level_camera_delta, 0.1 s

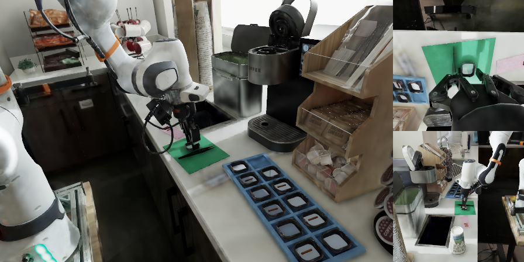R -55 447 722, 11 99 5, -40 0 92, 50. Camera 468, -4 49 87, 100 9 0

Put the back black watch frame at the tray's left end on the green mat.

R499475500500499500506
